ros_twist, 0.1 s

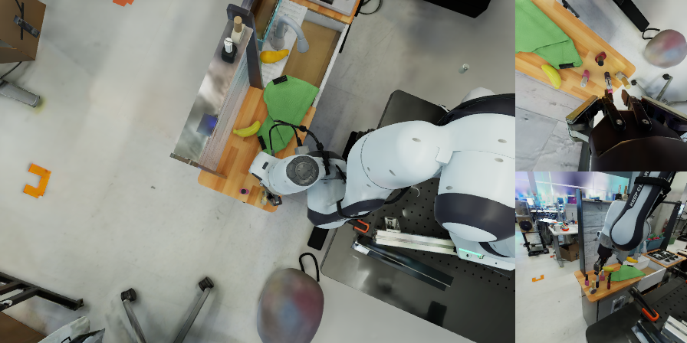R 570 137 126, 17 16 -97, -62 78 2, 32. Camera 584 162 1259, 2 -5 -100, -91 -42 0

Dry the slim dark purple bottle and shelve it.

twist: {linear: {x: 0.001, y: 0.004, z: -0.002}, angular: {x: 0.00, y: 0.00, z: 0.00}}
gripper: {position: 0.032}
